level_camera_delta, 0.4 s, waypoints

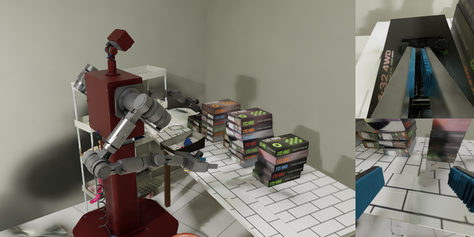R 149 744 1418, 75 35 56, 60 -1 -80, 74. L 160 744 2176, 68 59 43, 47 9 -88, 7. Camera 879, 0 34 94, 100 0 0

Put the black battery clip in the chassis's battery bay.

R499501502500500500500 L513500499499503495495
